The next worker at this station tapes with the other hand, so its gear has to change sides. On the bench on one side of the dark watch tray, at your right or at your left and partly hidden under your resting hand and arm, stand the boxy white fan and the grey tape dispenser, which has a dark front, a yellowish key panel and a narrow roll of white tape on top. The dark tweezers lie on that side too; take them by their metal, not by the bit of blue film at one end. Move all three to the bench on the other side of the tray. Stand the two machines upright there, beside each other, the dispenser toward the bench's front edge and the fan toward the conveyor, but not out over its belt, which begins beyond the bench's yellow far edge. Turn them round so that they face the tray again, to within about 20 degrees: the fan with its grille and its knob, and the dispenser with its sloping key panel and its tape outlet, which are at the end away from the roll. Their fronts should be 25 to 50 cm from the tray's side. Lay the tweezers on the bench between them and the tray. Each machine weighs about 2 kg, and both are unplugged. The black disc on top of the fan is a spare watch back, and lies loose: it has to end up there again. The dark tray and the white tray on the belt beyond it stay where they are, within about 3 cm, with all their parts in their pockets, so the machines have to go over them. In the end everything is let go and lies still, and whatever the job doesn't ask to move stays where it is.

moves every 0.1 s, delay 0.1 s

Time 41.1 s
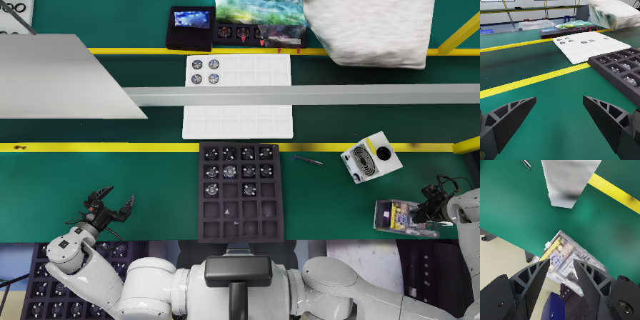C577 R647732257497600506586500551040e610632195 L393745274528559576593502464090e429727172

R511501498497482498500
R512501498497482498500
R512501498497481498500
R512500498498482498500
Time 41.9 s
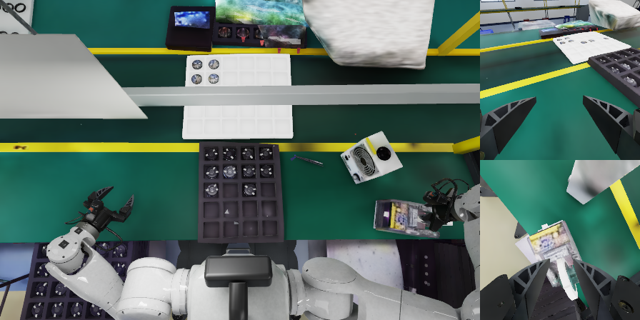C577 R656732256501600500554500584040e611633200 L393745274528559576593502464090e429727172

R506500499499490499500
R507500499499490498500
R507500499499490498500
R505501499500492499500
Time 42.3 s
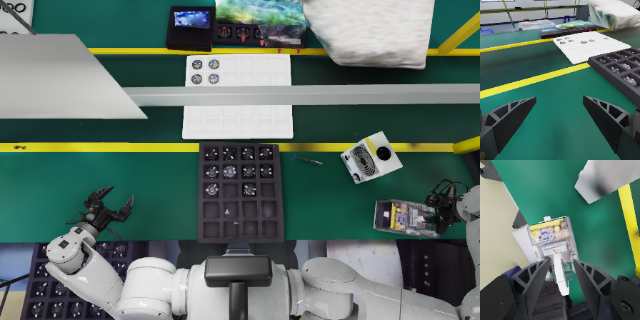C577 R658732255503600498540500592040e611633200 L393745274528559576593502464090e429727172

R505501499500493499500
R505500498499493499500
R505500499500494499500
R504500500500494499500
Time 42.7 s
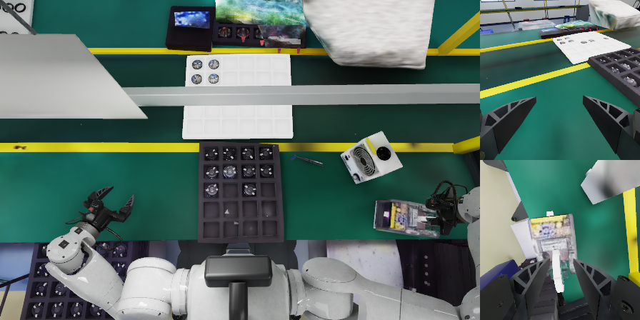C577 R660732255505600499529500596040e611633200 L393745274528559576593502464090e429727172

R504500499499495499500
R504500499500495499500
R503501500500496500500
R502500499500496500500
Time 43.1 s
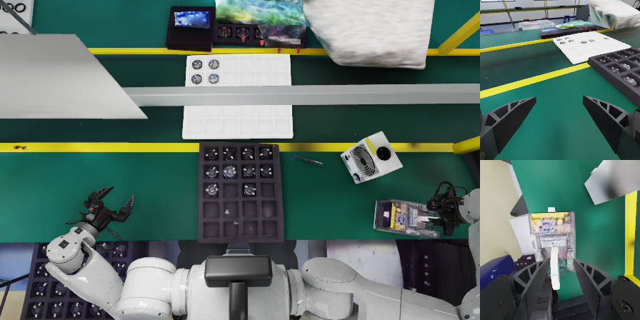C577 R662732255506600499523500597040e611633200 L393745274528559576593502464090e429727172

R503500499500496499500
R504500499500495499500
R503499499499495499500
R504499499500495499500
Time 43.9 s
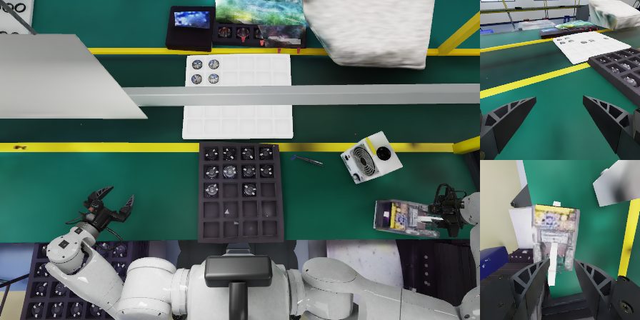C577 R664732255509600499509500600040e611633200 L393745274528559576593502464090e429727172

hold
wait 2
R501504496500502500500
R501509493500504501500
R501513491500504501500
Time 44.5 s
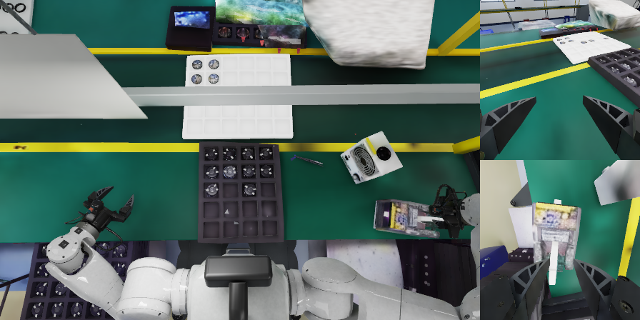C577 R664733254509600499510500599040e612634200 L393745274528559576593502464090e429727172

R502514492500504500500
R502513491499505500500
R500510494499504500500
R499512497
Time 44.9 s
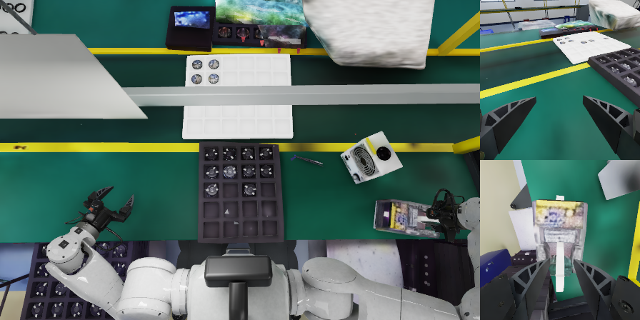C577 R665737250509600498516500599040e612635200 L393745274528559576593502464090e429727172

R499514499
R498517498
R499517499
R500517499
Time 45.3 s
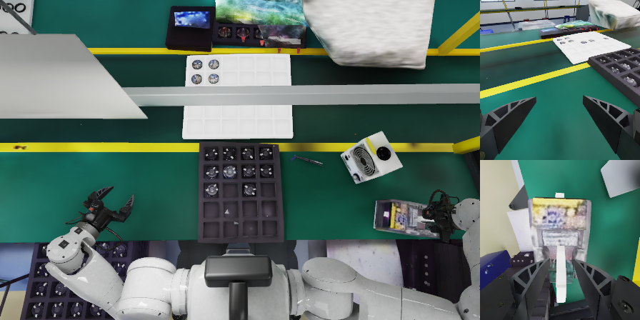C577 R665742250509600499517500599040e613637201 L393745274528559576593502464090e429727172

R500516499
R500516498
R500515498
R500510499500500500460
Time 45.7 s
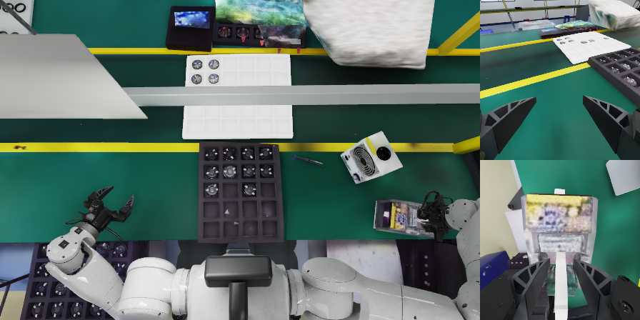C577 R665748250508600499517500599040e615639202 L393745274528559576593502464090e429727172

R501504499500500500460
R501501499500500500474
R501501500500500500486
R501501500500500500486
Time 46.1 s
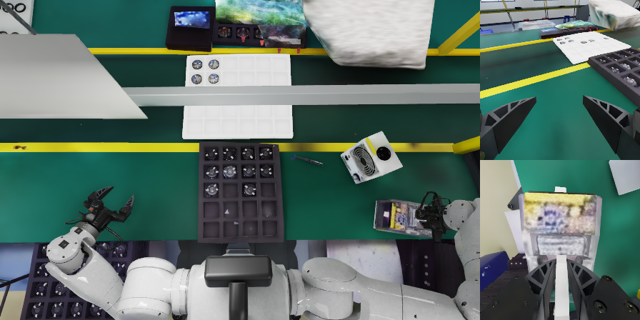C577 R665750250508600499517500599015e615640203 L393745274528559576593502464090e429727172

R501501500500501500486
R501495499
R501489499
R501484500
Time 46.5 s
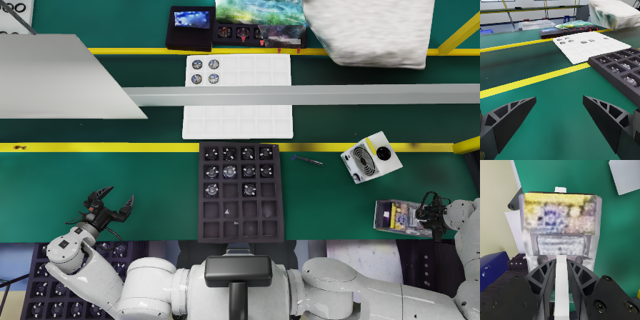C577 R665750250508600498517500599014e615640202 L393745274528559576593502464090e429727172

R503479501
R506476503
R506476504
R505477504
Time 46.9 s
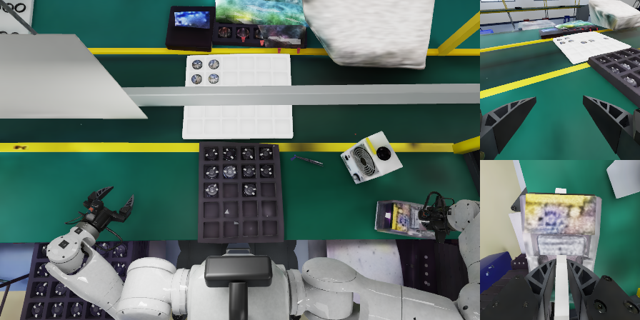C577 R664744249507600497517502598014e614637201 L393745274528559576593502464090e429727172

R505477504
R505482503
R505489503
R504493503
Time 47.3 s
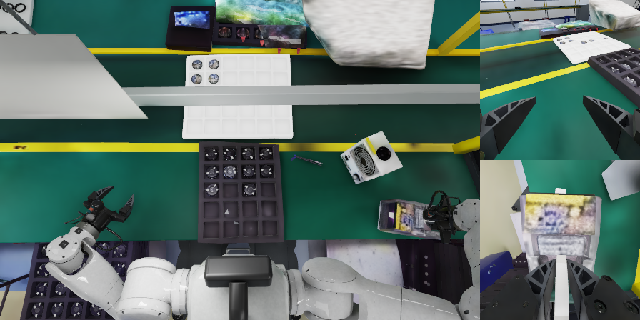C577 R664740249507600497517501599014e613635201 L393745274528559576593502464090e429727172

R504493503
R504493503
R505493503
R504494502
R503495501
R502497500
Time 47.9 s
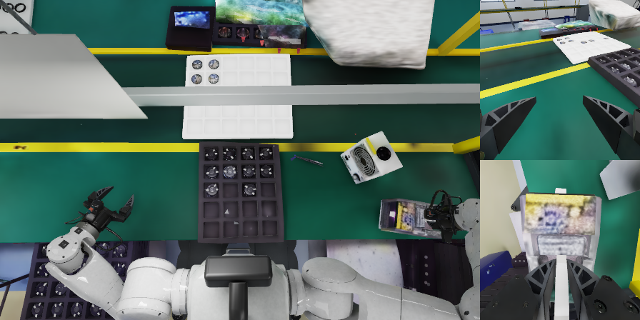C577 R665739250508600498517501599014e612635200 L393745274528559576593502464090e429727172

hold
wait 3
R494499501
R488499502
R484499503
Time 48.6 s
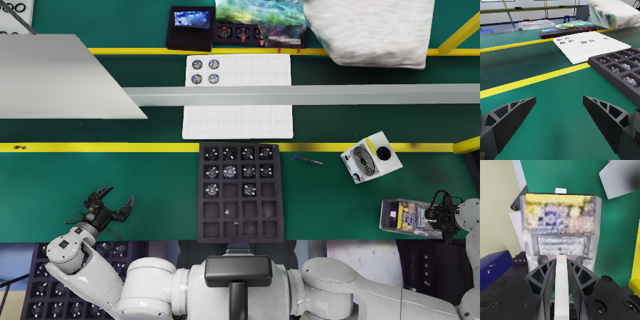C577 R664738250508600498518500598014e612634200 L393745274528559576593502464090e429727172

R483499503
R484499502
R484499502
R484499502
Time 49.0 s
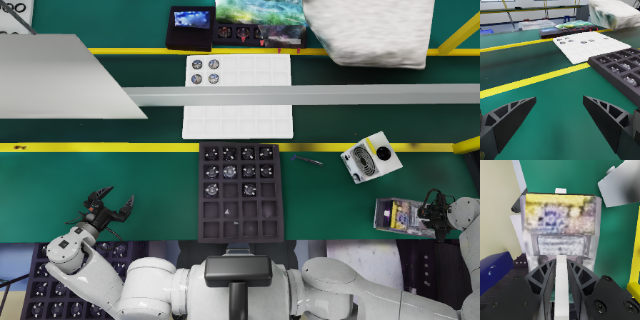C577 R658737250508600498518500598014e610632199 L393745274528559576593502464090e429727172

R484499503500499500490
R485499503
R484500503
R484500502
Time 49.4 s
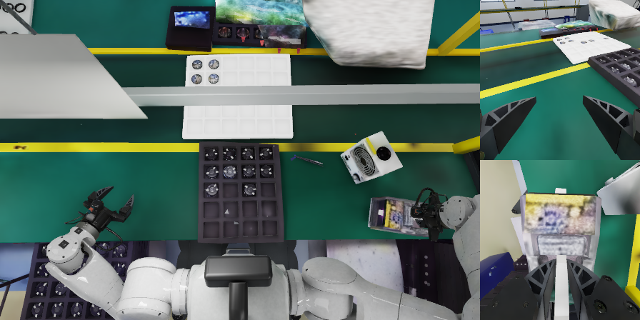C577 R652737251508600498517500599014e609629197 L393745274528559576593502464090e429727172

R483500502
R483499502
R483499503
R483499503500499501490
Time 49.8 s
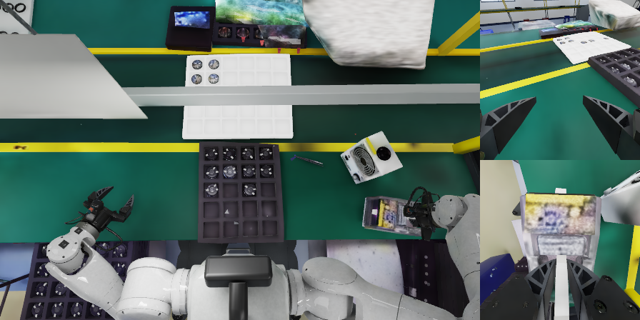C577 R646736252509600498517500599014e607627196 L393745274528559576593502464090e429727172

R484500502
R484500502
R484500502
R483499502
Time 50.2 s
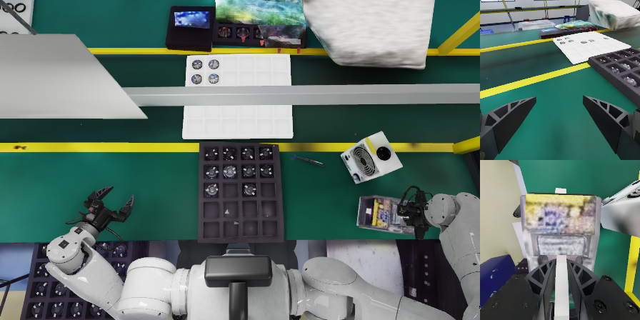C577 R641735253508600498517500599014e606626195 L393745274528559576593502464090e429727172

R482499502
R483500502
R483500502500499500490
R482500502
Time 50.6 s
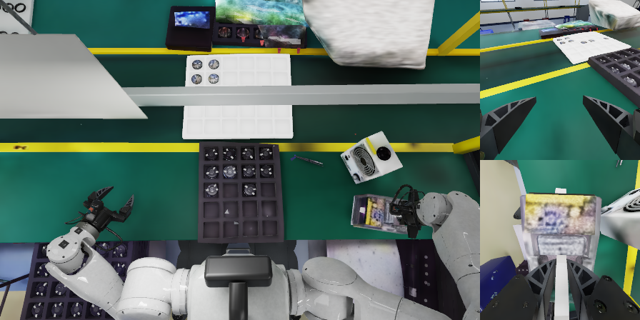C577 R635735253508600498517500599014e605625195 L393745274528559576593502464090e429727172

R483500502
R483500502
R483500502
R483500502
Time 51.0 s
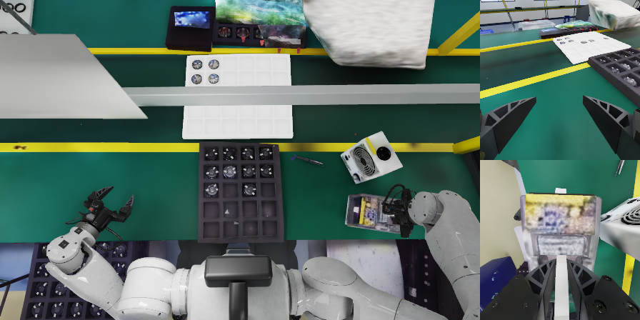C577 R629734254509600498516500599014e603624194 L393745274528559576593502464090e429727172

R482500502500498501490e500502495
R482500502e500502495
R482500503
R482500503
